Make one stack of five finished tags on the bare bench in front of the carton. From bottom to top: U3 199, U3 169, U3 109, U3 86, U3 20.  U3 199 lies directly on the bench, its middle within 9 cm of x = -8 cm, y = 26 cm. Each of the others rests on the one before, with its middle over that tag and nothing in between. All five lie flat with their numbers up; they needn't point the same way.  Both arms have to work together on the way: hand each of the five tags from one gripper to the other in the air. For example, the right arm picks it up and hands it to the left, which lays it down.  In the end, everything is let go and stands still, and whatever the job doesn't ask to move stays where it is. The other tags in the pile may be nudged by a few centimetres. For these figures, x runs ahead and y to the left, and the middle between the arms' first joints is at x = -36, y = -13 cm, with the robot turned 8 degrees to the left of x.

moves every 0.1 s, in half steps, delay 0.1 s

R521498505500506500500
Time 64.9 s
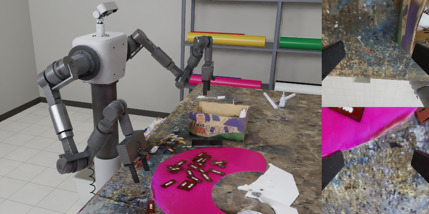C520 R478701587528596491463502407094e414687596 L569670786500600501469501405094e539649821

R544496516500514500500
R573492527500522500489
R595490534499528498489
R610486539499532498488
R614486540499534498491
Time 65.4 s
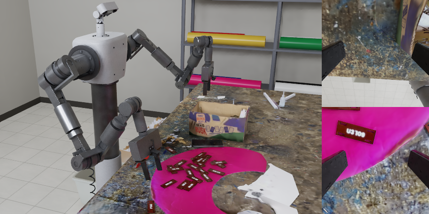C520 R494701591525596485445501416081e427684603 L569670786500600501469501405094e539649821

R617484541499534498488
R615486542500534500490
R615484542497534499488
R615484542497534499490
R616484544499534498487
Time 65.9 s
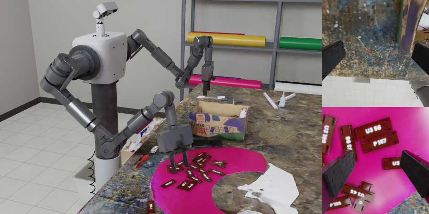C520 R524699600518595476420500440061e451673618 L569670786500600501469501405094e539649821

R616482544499534498490
R601498538498528501491
R585514531498524501493
R547528519499514498500
R519530510
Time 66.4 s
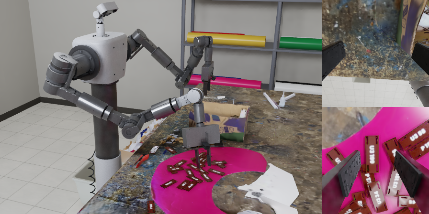C520 R548701608511595471407500464045e468655629 L569670786500600501469501405094e539649821

R505520507
R502504506
R502496506
R501496504
R503496503
R502496506
R501498504
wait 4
R500514500503498503500
R498532501508494504500
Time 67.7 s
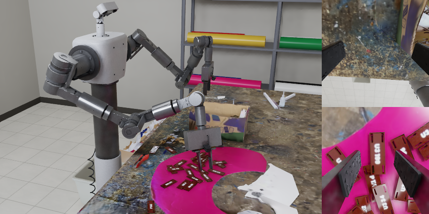C520 R550705609511595471407500464045e468655630 L569670786500600501469501405094e539649821

R497532499507496502500
R497530499
R500522500
R498514501
R500506500
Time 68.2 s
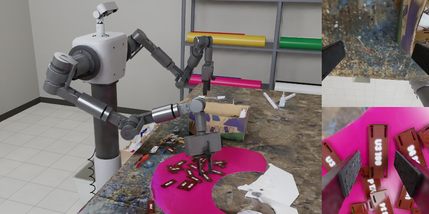C520 R549711609511596475407500462045e467657629 L569670786500600501469501405094e539649821

hold
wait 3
R500502500
R500506500
R500506500
R500504500
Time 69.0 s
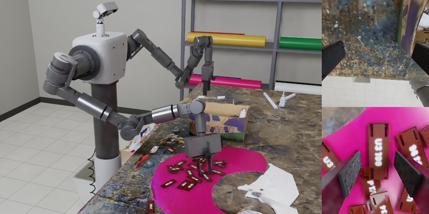C520 R550712609511596475407500462045e467657630 L569670786500600501469501405094e539649821

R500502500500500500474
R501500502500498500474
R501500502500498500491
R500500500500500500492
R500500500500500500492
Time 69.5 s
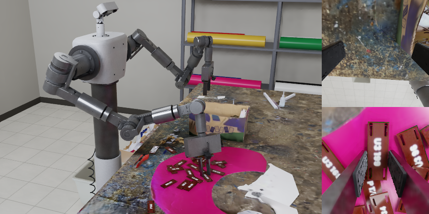C520 R549713610511596475407500462027e467657630 L569670786500600501469501405094e539649821

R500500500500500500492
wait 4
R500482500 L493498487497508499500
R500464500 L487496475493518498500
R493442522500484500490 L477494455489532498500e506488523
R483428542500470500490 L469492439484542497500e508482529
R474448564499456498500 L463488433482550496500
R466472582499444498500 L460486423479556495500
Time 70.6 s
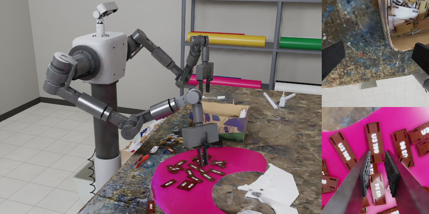C520 R547700615515596477415500448017e467657630 L564668775501600492445493417094e540648824

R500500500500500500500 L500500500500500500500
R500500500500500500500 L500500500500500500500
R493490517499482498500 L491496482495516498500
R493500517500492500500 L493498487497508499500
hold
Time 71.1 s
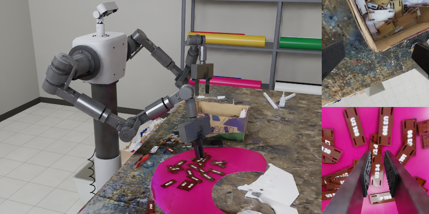C520 R544698623519596480425501434017e463661633 L561667768501599485431489428094e540648822

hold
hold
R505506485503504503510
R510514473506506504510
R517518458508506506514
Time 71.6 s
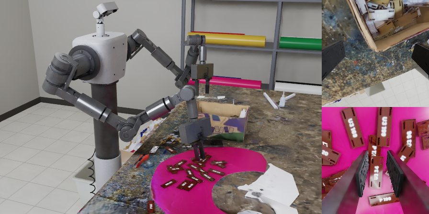C520 R545699621517597480424500435025e464660632 L561667768501599485431489428094e540648822

R520522450510508509511
R516518456507508508509
R512512468506504504506
R507506485
R502500495
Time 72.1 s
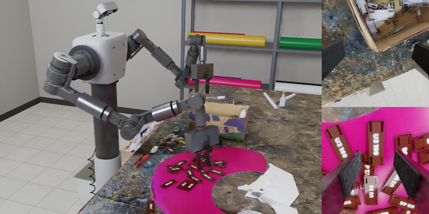C520 R548704611511598486421500439043e468655625 L561667768501599485431490428094e540648822

hold
hold
R509514495492500494500
R516528490486500490500
R511534494489500493500
R505532496494500496500
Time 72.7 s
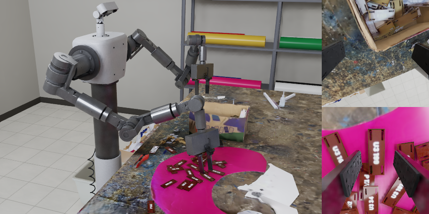C520 R551708609515597480421500439043e467657625 L561667768501599485431490428094e540648822

R502524499
R500516500
R500508500
hold
hold
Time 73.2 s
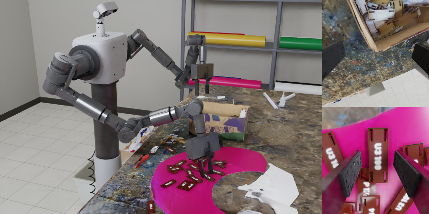C520 R551712609516596479421500439043e465659626 L561667768501599485431490428094e540648822

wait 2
R500502500
R500506500
R500508500
R500506500
R500502500500500500476
R500500500499500498476
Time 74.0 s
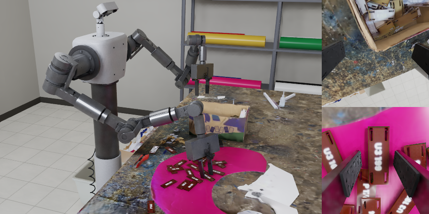C520 R551713609516596479421500439035e465660626 L561667768501599485431490428094e540648822

R500500500499500498491
R500502500500500500492
R500500500500500500492
R500500500500500500493
hold
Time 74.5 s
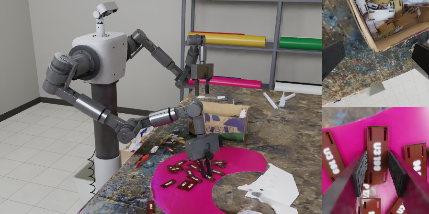C520 R551713609517596479421500439027e464660626 L561667768501599485431490428094e540648822

hold
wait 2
R500482500 L495498493496506499500
R501464502 L493498486494514500500
R491444522500486500490 L488496472491526499500e504490518
R483430542500474500490 L480494462488536496500e505490519
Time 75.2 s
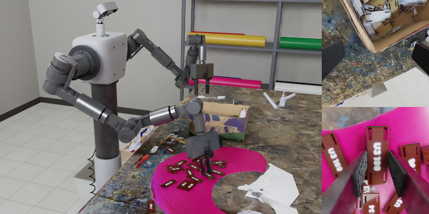C520 R551709609517596479422500438027e465660627 L560667766500598482426488434094e540648823

R471446572499458498490 L476492458483544495500
R460466595499444498490 L474492450482548496500
R454478604500442500490 L471494442482550496500
R456476603500442500490 L469494439480550497500
R456478603499440498490 L466496434480550497491
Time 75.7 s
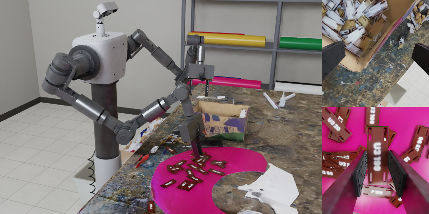C520 R542697631525596488457500410027e460665631 L553664753493595468404485475094e540648823

R456476603499440498490e486516503 L462498429482550496491
R454476604500442500490e494508500 L456502420482550496488
R456476601500440500490 L452504415480550497490
R456474601499440498490 L450506409480550497483
R456474603499440498490 L448508404482550496486
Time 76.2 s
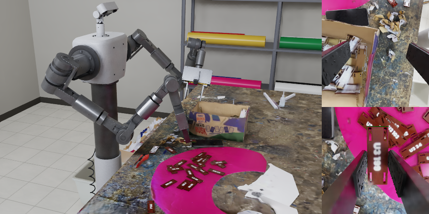C520 R530690658529596503512500401027e458668634 L542665732479588458404489525074e538651812

R456476603500440500490 L445508401482552496482
R456474603502440499490 L445508401482552496485
R458474596501446497490e515482514 L450518414485540499487
R462476588499450498490e519480510 L455526427489530500491
R472484565498460501490 L469530454495516498500
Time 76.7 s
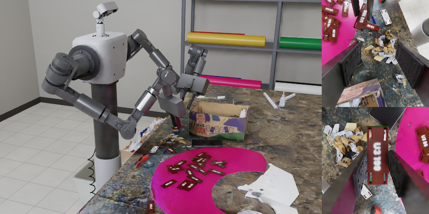C520 R519684685524595518562500421027e459666640 L528668707463582457424499565046e535653796

R481488547500474500490 L480532473
R491494522500488500490 L490520489
R496498506 L497504497
hold
hold
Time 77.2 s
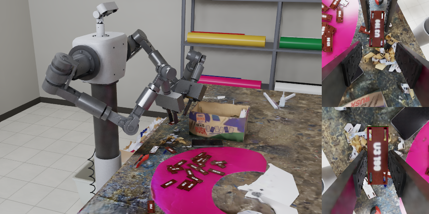C520 R515681693521595522573500432027e461663642 L524674703461582458426500568045e532656793

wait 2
L495514493
L491526486498502501500
L488532483
L485534482
L486530486
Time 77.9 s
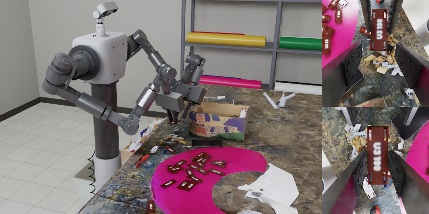C520 R515681693521595522573500432027e461663642 L522678700461582457427501568044e530658792

L490522489
L494512494
L497504499
hold
hold
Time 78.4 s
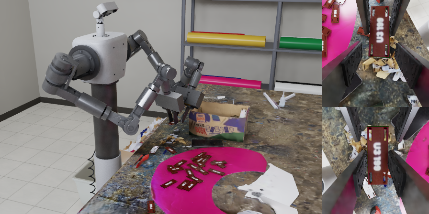C520 R515681693521595522574500432027e461664642 L521682698461582457427501568044e528661791

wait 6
L500500500498500501474
L500500500498500501474
L501500502500500500491
L500500500500500500492
L499500498500500500492
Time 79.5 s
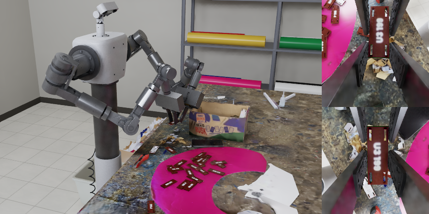C520 R515682693521595522573500432027e461663642 L520682698461581457427501568027e528661791

L500500500500500500492
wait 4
R500500500500500500518
R500500500500500500518
R492490490500500500507
R482480481
R498482452500516500500 L513500512
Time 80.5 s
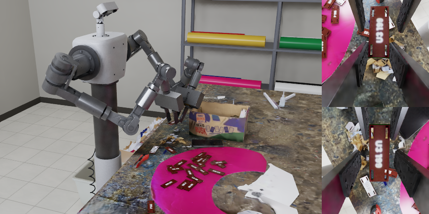C520 R513680692520595522574500433044e461663641 L520682698461581457427501568027e528661792

R515488424500532500500e507500449 L524500525
R545508407499546498500e502502442 L527496558
R569522401499556498500 L526492584
R572528400502560499500 L513488606
R572528400502560499500 L498484618
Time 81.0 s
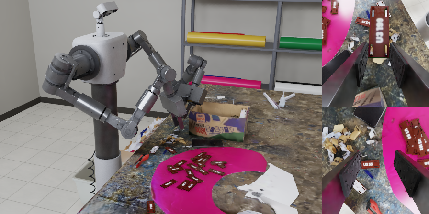C520 R523681671528595513544499410044e462663632 L526681712461581457427501568027e530661803

R574530399500560500500 L500486623
R575528401500558500500 L506488623503502501490
R573528402500558500500 L518496621
R573528402500560500500 L526500620
R573526402500560500500 L534508618
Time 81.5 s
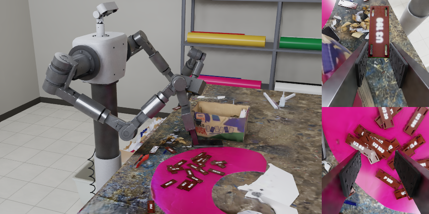C520 R543689645530595497489500401044e464662626 L528678743460581458428501569027e529662828

R573526402499558498500 L539512615
R563536416499550498500 L533524616500496500490
R553546428500542500500 L527536616502494499490
R530548459500524500500 L516546605503494501490
R510544488500508500500 L510550594501492502490
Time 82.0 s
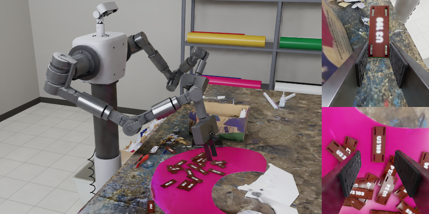C520 R559699623526595483446500416044e469655624 L537684774462582457426501568027e522661852

R501526497 L505542568501494502490
R500508500e496506512 L502530548
Re498502511 L502514523
L500504506
hold
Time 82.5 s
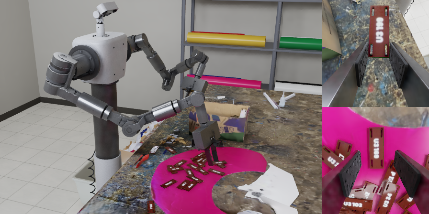C520 R560704621526595483444500417044e468655625 L538692787462582457424499565027e513663863

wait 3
R502512499500500500495 L500522500499498498490
R504524499500500500495 L500546500
R502532499500500500494 L496568501
R502534499 L497580499
R500528500 L497570499
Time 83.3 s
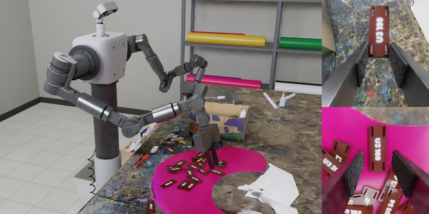C520 R561708621526595483444501417037e467657625 L538702787463582456424501565027e509666863

R500518500 L497552499
R500512500 L498532501
R500510500 L498520501
R500506500 L500510500
hold
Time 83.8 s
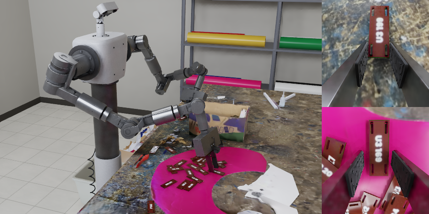C520 R561712622526595483444501417036e466658626 L538712787463582456424501565027e505670862

hold
hold
R500504500 L500500500499500498517
R500506500 L500500500499500498517
R500506500 L500500500500500500507
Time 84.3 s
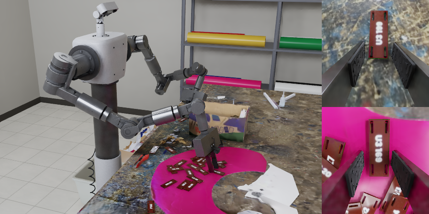C520 R561713622526595483444501417036e466658626 L537713787463582456424501565040e505671862

R500504500
R500502500500500500483
R500502500500498500483
R498500501500500500492
R498500501500500500492
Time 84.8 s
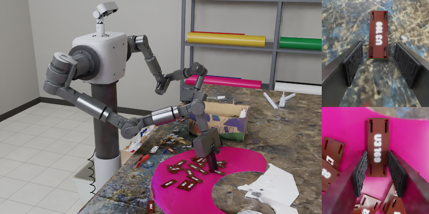C520 R561713622526595483444501417027e466658626 L537713787463582456424501565043e505671862

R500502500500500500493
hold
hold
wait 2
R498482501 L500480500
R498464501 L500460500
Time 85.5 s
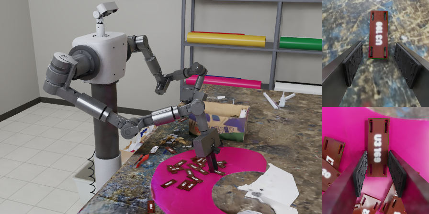C520 R561713622526595483444500417027e466658626 L537712787463582456424501565043e505670862

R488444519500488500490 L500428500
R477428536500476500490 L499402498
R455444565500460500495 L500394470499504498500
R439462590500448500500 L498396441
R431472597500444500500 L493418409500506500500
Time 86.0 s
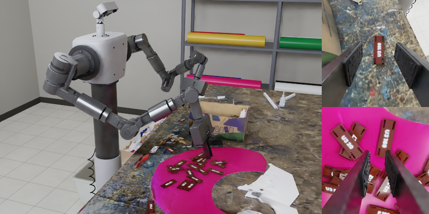C520 R554699632529595489465500407019e465660626 L537690783463582456424501565043e514664860

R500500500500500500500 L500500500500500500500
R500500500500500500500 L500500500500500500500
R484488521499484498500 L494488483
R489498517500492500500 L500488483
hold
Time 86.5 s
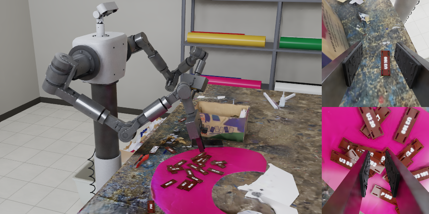C520 R548697641531595494481500402019e462663628 L536683775462582456425500566043e521662854

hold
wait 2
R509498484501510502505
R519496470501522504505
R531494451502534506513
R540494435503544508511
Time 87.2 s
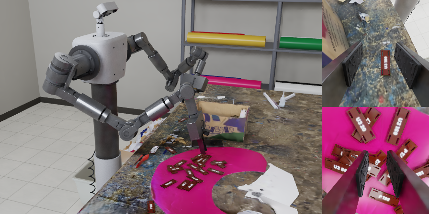C520 R551697635527596491469500405028e465660627 L536684775462582456425500566043e521662854

R540508435502542506511
R537524442502538506508
R520534467501522504500
R507536491
R500524500
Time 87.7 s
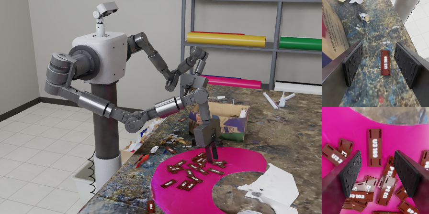C520 R559702622520597486442500418043e471650625 L536684775462582456425500566043e521662854

R498506501
hold
hold
R506518500502500499494
R511534500502500499494
R506536500
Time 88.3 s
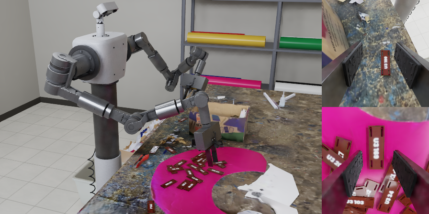C520 R560706622520597486443500418039e470652626 L536684775462582456425500566043e521662854

R504534501
R502524499
R500516500
R500506500
hold
